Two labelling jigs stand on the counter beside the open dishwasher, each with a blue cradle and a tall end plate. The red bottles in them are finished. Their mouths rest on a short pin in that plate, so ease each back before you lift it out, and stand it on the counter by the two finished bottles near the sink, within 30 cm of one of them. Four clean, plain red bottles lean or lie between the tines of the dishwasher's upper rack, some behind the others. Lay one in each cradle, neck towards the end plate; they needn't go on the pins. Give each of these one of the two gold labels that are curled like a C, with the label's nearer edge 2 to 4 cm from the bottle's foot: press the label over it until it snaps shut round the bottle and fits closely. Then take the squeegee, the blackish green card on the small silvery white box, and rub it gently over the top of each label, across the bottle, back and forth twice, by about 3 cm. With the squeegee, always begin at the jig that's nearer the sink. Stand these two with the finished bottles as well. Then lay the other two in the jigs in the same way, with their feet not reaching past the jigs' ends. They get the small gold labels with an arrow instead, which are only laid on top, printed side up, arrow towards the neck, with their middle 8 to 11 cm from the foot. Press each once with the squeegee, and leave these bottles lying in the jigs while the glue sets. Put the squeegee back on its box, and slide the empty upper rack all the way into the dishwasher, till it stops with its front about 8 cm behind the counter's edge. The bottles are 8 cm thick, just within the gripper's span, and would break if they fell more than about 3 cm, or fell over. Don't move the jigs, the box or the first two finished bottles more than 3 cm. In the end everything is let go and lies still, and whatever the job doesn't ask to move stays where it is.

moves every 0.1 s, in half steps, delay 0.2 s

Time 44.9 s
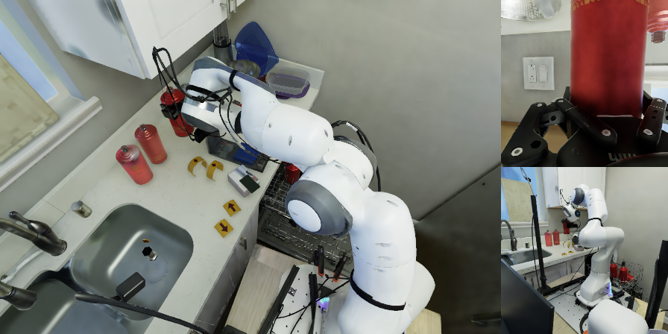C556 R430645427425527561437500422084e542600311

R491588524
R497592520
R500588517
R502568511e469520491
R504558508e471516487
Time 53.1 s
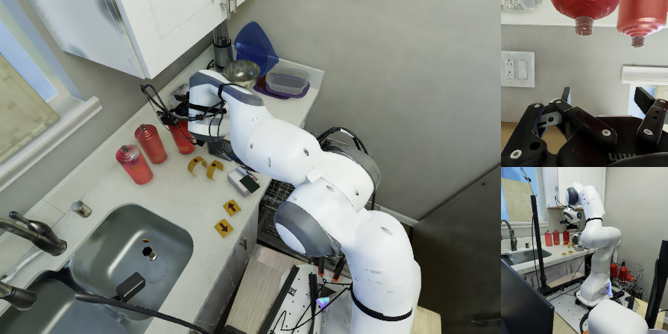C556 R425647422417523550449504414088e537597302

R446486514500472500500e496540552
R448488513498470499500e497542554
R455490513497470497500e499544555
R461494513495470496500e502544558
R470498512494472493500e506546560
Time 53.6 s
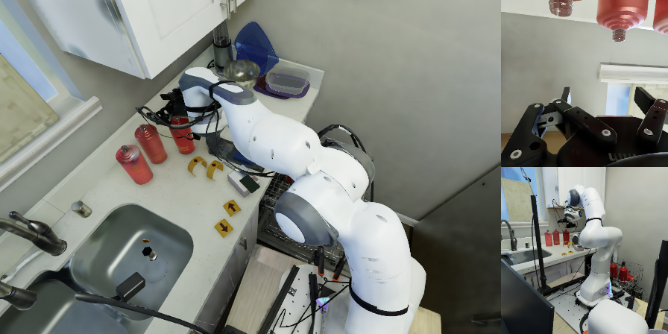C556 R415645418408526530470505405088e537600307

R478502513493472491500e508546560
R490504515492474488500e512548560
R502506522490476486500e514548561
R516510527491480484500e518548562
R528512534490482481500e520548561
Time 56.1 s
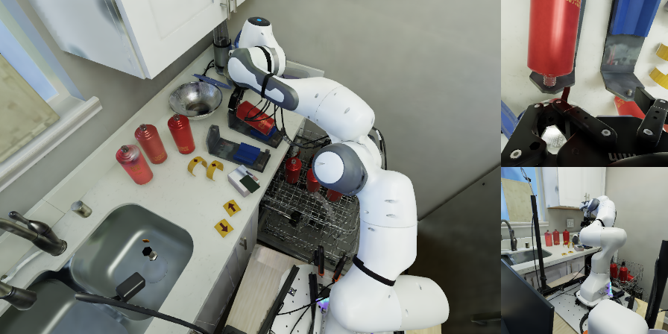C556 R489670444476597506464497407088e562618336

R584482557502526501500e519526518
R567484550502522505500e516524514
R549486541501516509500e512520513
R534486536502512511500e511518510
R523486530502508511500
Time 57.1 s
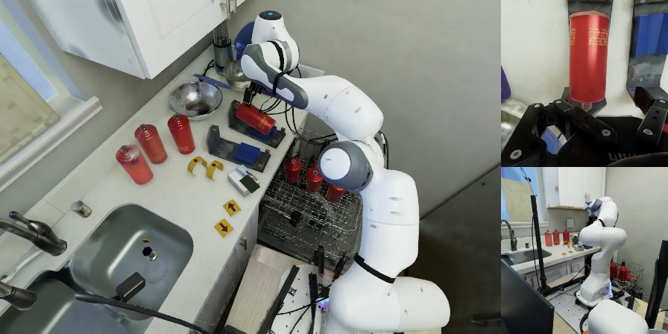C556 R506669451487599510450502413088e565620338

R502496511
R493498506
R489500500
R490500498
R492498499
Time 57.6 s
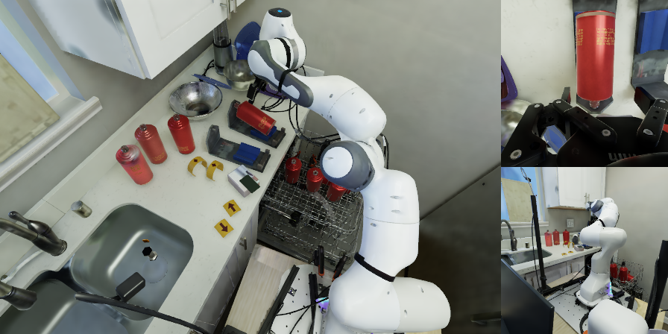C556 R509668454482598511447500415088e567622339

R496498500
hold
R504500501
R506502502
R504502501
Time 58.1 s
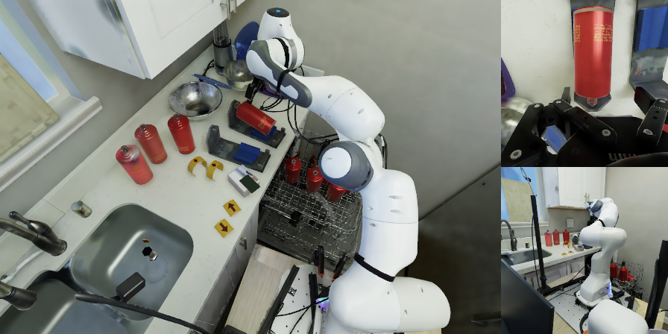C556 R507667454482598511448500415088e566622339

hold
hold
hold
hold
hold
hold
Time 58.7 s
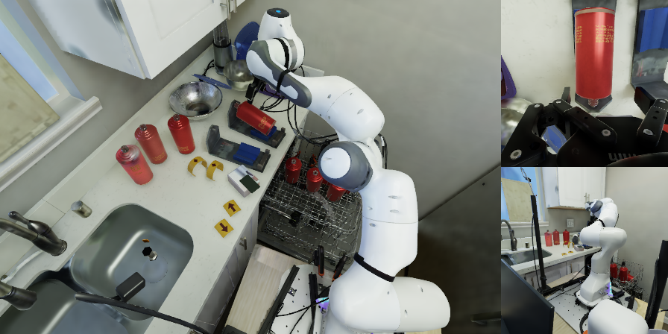C556 R507668454482598511448500415088e566622339

hold
R489526507503500503500
R477552515505498508500
R467574520507498511500
R465590521506498513500
R465594521506500513500
R465586519508500514500
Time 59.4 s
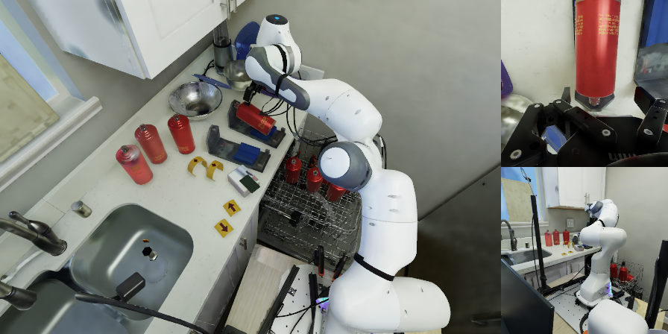C556 R504674457479597513448501414088e566624340

R469572514507500511500
R473560509505500508500
R483536505504500506500
R485528505504500506500
R487524506
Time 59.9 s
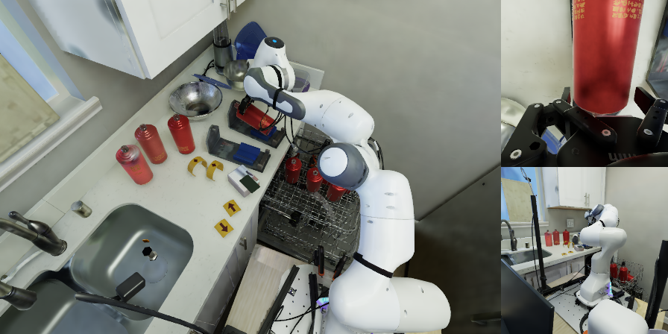C556 R497689461472595516449500414088e568630342

R485524505
R489520502
R486516503
R487514506506500502500
R488514508
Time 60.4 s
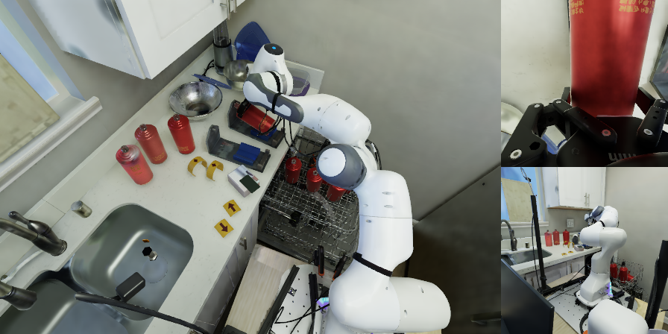C556 R496693462470594516449499414088e568632343

R488516508
R489518507
R489516507
R493510508
R495504509
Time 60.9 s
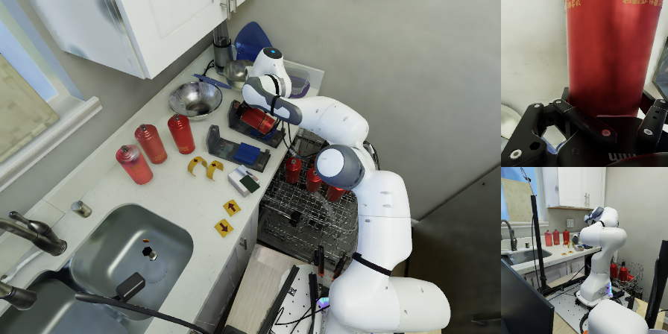C556 R494697462469593517449498414088e567634343

R495500507
R495498507
R495498507
R497498508
R498500506
R499500504
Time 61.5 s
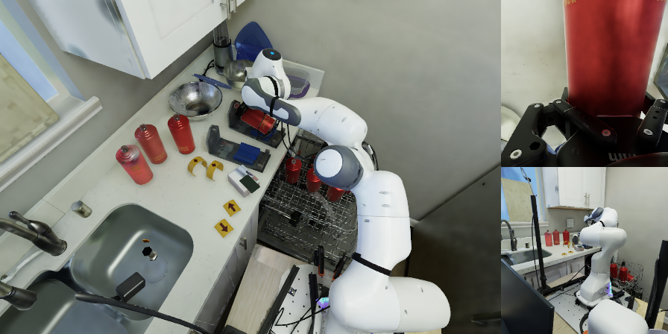C556 R493698462469593517449499414088e567634343

hold
hold
hold
hold
R498500499499502502472
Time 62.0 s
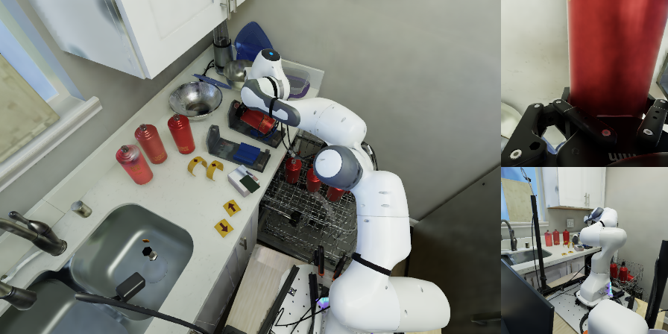C556 R493698463470593519449501414088e566635343

R498498499499502502472
R501500498499502502475
R499500497499502502475
R499500497499500502475
hold
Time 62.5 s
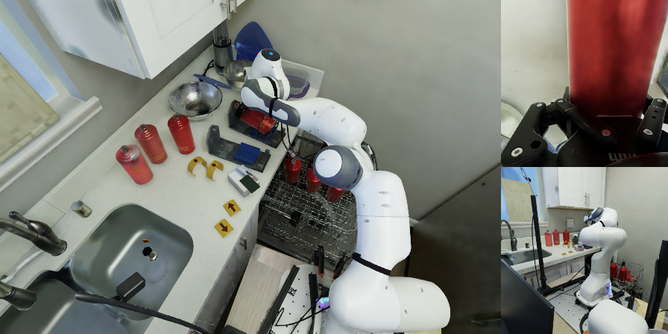C556 R493697463470593519449501414084e566635343

R507500494
R515500488
R521500484
R528500481
R530492477
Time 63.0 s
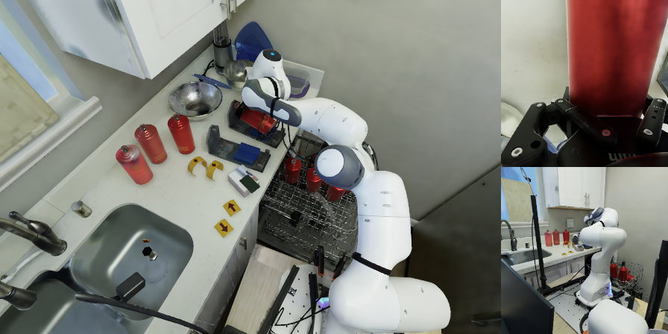C556 R493697463468593519449500414084e567635344

R532484478498500493490
R532470478498500493490
R529456479
R532440476
R536428473
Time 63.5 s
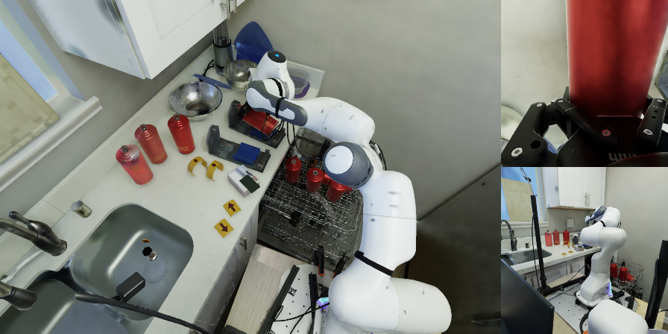C556 R496698462466592519448499414084e572632343

R542424467
R544424463500500496490
R548428458501500503490
R548432456505500508490
R550438457513498518490
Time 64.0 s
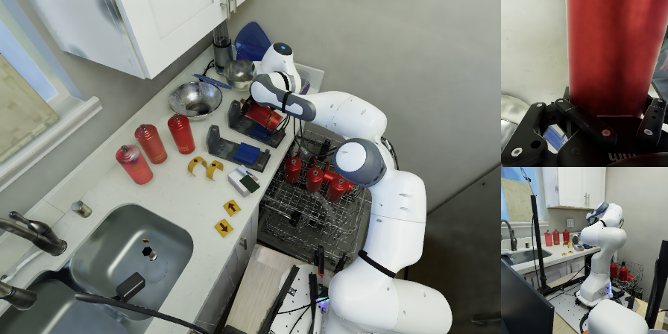C556 R499689461466592520448500414084e576626342

R552444453517498523490
R552454451521496529490
R550464450522496532490
R546466451523496530490
R540464455522496527490
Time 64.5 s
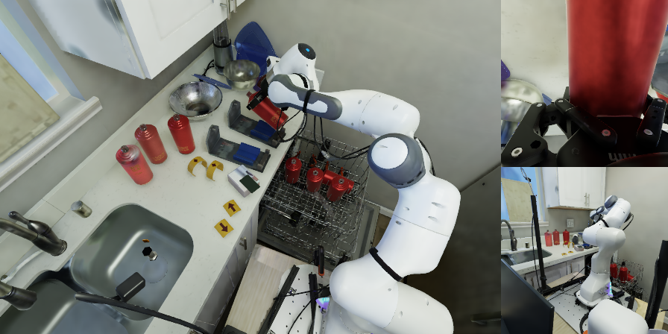C556 R506678458450582529447498415084e594617335

R527442463515496516490
R514418473509496510490
R504428484508496503490
R499448491505498498490
R503474492504498495490
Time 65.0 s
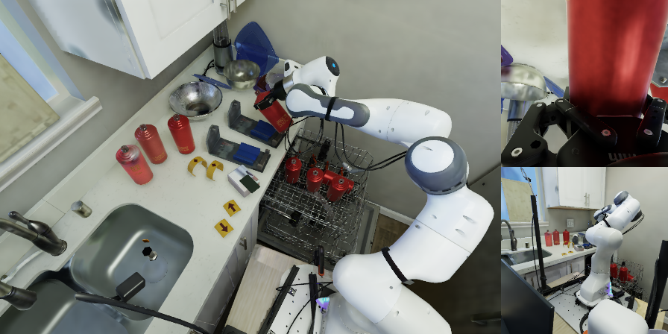C556 R512672453438570536447498415084e608614329

R507486492502498494490
R510488495502498494490
R511486498503498492490
R513486499503500492490
R513490499503500492490
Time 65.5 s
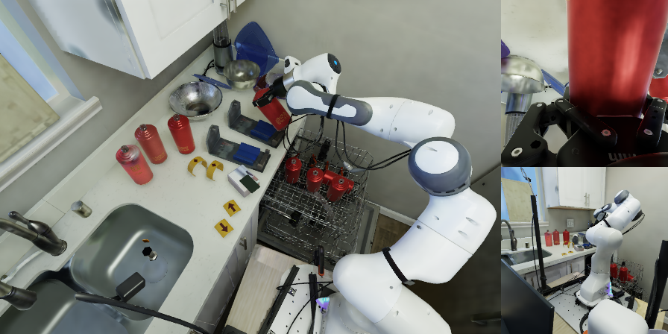C556 R510667452436568536448497414084e609613328

R510498497500500494490
R507504498
R503506499
R500506500
R498504499
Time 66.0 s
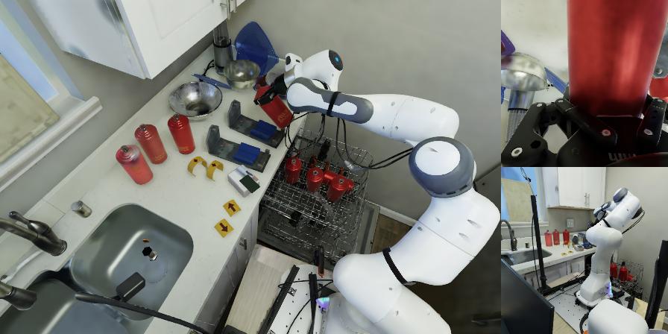C556 R512664452438569538448501415084e608609326

R497502501
R496500500
R495500502
R497498503
R497498503
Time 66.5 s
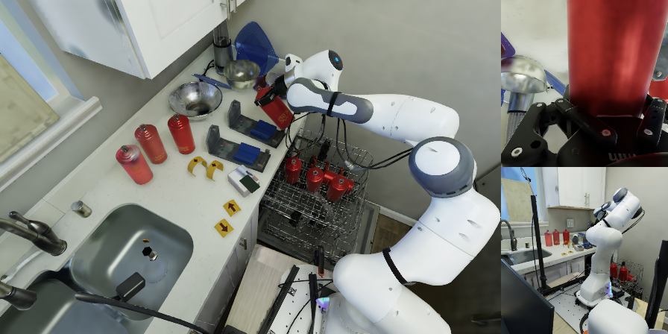C556 R512665452439570537448500414084e607608325

R497498503
R497498503
R497498503
R478462485505516504490
R459426466511530506490
R445396448515546506490
R442384427516554502490
R450384415517558500490
R461388415518562498490
R472392421518566498490
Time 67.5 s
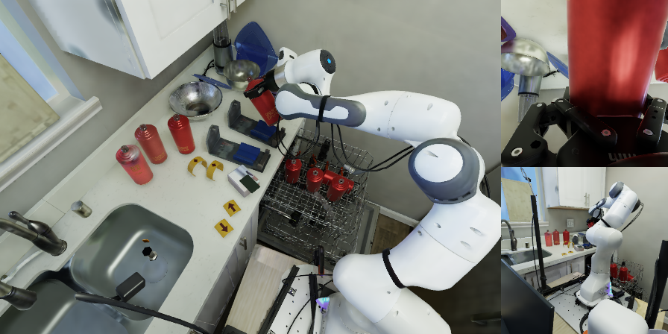C556 R501650447441563551435501424084e600599318

R481396431518566496490
R499414451518552498490
R500414455519546501490
R510440467516536502490
R501450464515536506490
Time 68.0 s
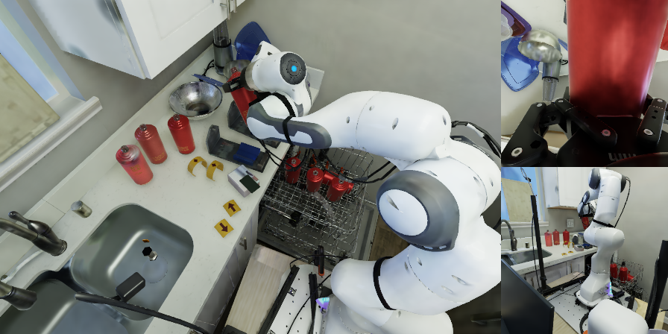C556 R489631435460559571415506447084e576581296

R500474470509528505490
R484472462511532506490
R469462457513536505490
R452460450519538507490
R441460446521536508490
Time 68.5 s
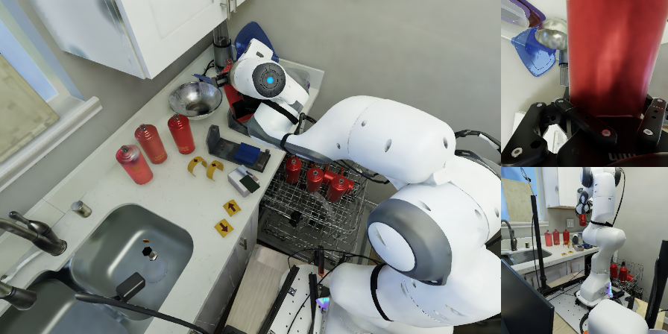C556 R486621429471552581408508462084e569578286

R459476461516526508490
R459490468516524508490
R455500471519522507490
R441514470521520508490
R423526465522516510490
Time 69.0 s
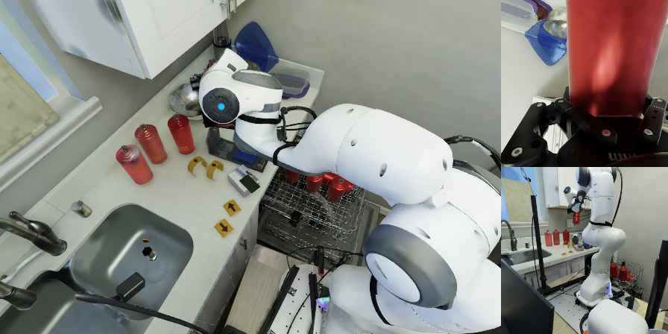C556 R475614419487541590402508483084e565578280

R436528478515510510490
R435540486515506512490
R433548490515502510490
R436550493514502509490
R427564490514498509490
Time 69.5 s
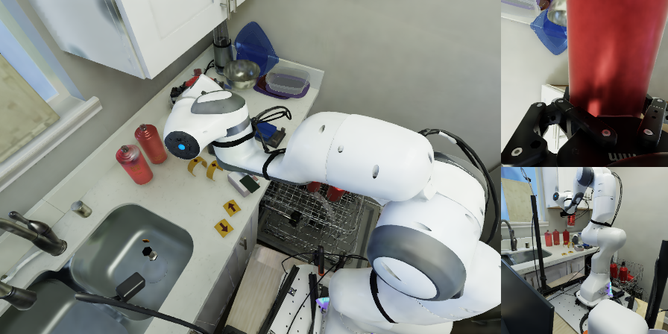C556 R465615411496529596400507494084e564579284

R421568488514496507490
R418574487516496508490
R418582487517494506490
R415586488517494506490
R415586488517492506490
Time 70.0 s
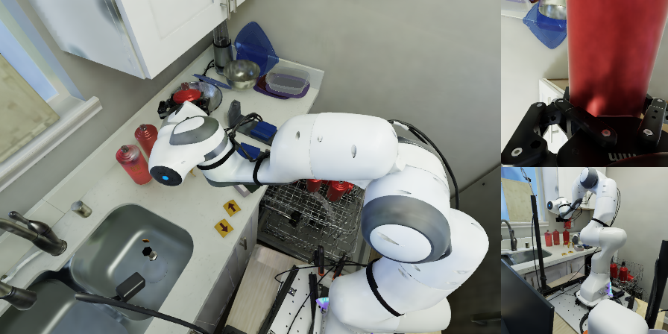C556 R453624407498517599400505497084e562583297

R430570493512494507490
R429570491513492505490
R428568488515492506490
R421574483518492504490
R431566485513494505490
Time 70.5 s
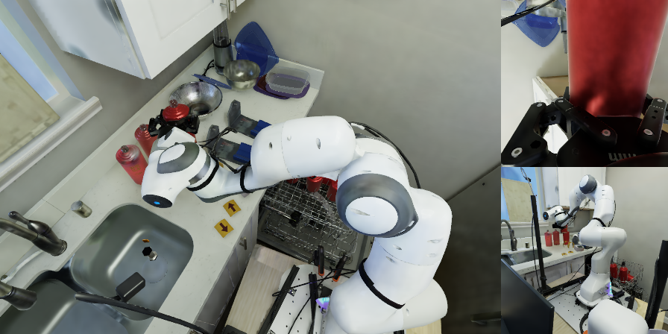C556 R442636404496508600400503496084e554591308

R428572482513492505490
R425574483515492506490
R420580481518492504490
R432568483513492505490
R434578482513492505490
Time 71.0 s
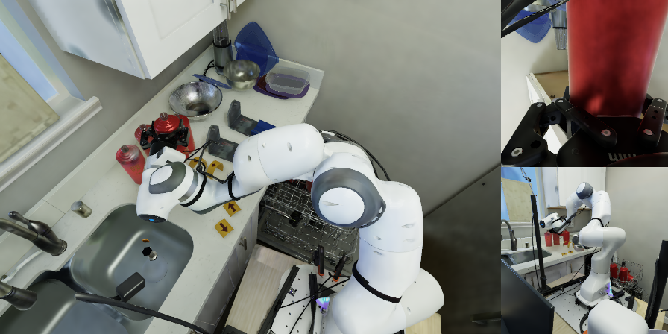C556 R432645401494499600400502494084e546600314

R436584483513494505490
R444578485514494503490
R450592486509494503490
R460594487508492503490
R467580490506492502490
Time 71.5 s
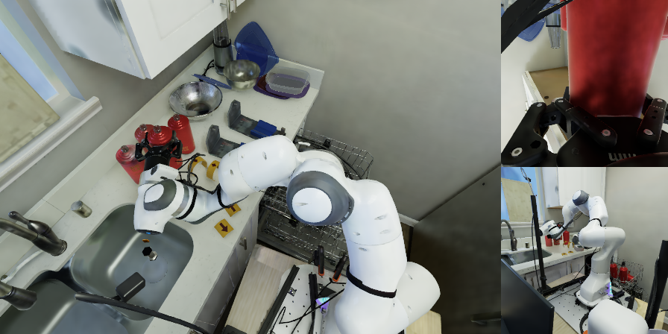C556 R424657398494491599400502494084e537609317

R476574491504494501490
R477566492504494501490
R478560490503494503490
R479554488503492503490
R480548486504492501490
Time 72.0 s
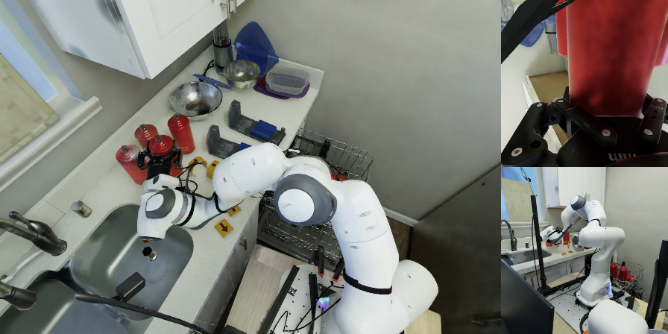C556 R422668398494490599400502494084e532617319

R480544486504492501490
R480540486504492501490
R480538486504492501490
R480540484504492501490
R482542485504492501490
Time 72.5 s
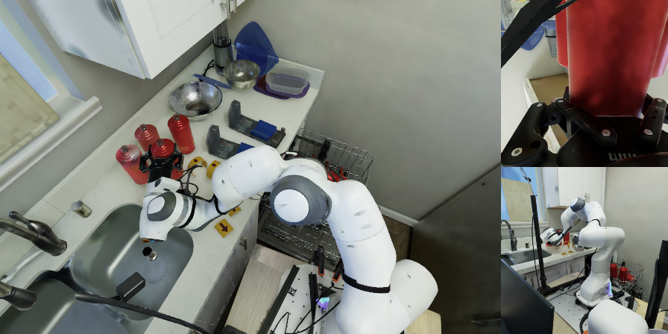C556 R422672399494490599400501494084e531619320

R482538485504492501490
R482534485504492501490
R480528484504492501490
R480524484504492501490
R484522486504494501490
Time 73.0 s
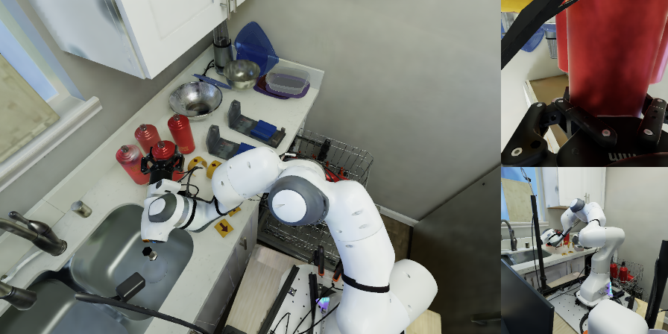C556 R422675399494490599400502494084e530621320

R490516492
R495514496
R498514499
R500514500
R500514500
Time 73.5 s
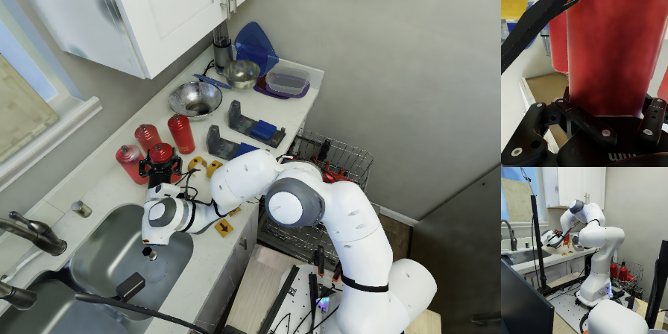C556 R420676397491487599400501491084e529622320

R500514500
R500514500
R500514500
R501514498
R501514498
R501514498
R501514498496500499514
R501514498
R501514498
R501510498
R501486485
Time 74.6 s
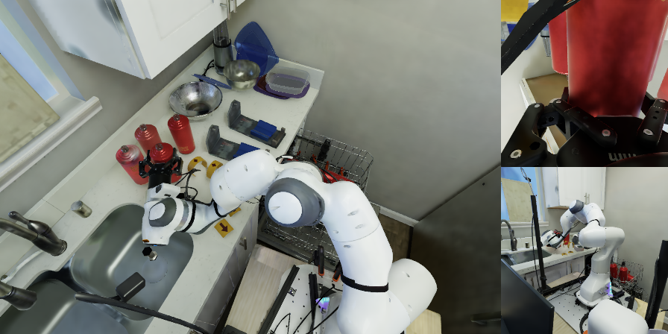C556 R420677397491487599400501491088e529623320

R502464471
R505450459
R510440450
R516402446
R521368448
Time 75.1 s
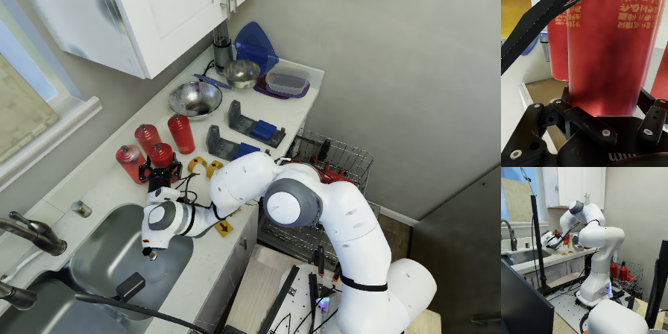C556 R418680394490490599400500490088e528623320

R524340451505502498500
R529326455506502496500
R531366469507502494500
R531414479505500491500
R529458490503500491500
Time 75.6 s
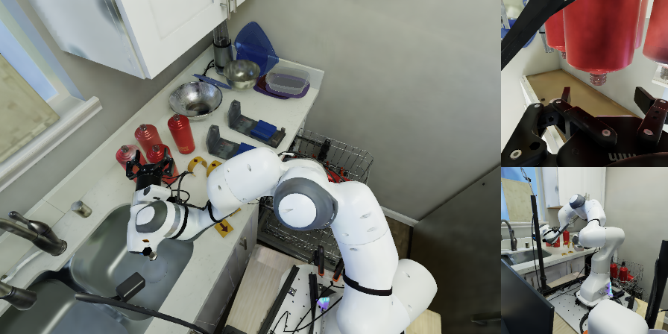C556 R417661386491490599400497491088e531614316

R525482495502500490500
R522484498501500492500
R520480497503500492500
R517478495502500494500
R510480495
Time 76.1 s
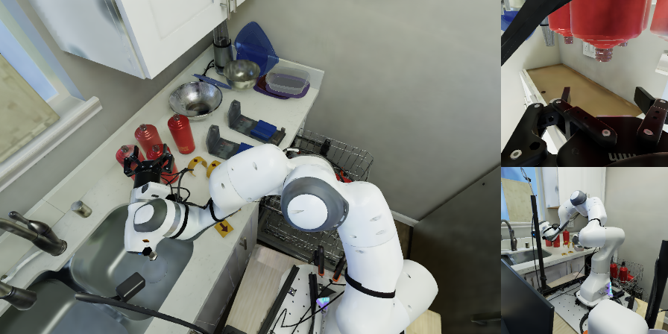C556 R419656385491489599400498491088e533610314

R506486496
R501494496
hold
R497504503
R497504503
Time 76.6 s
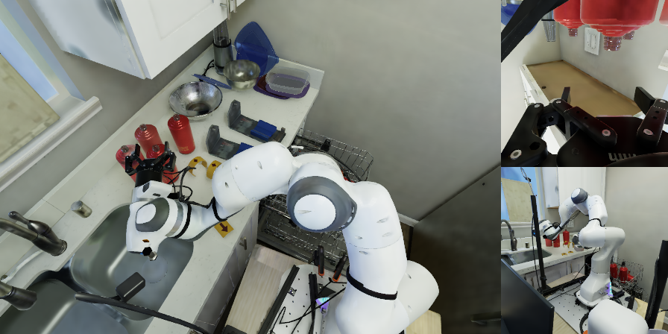C556 R421652384491488599400501491088e535607313

R496504505
R497504503
R495502502
R495502502
R495502502
R497502503
R500500506500502500500e499502502
R510496514498506495500e504498501
R526488529494510487500e511492500
R543480546491518479500e520484499
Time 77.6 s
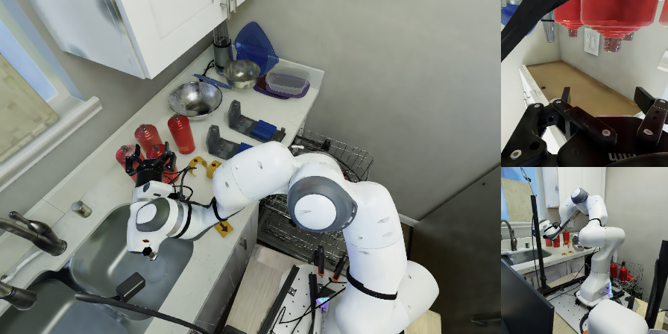C556 R422653384491489599400501491088e536606313

R562466557485522471500e529472496
R576454565482526463500e540462491
R589444565477526459500e546454485
R599440562472526455500e550450480
R606440559467524451500e553448477
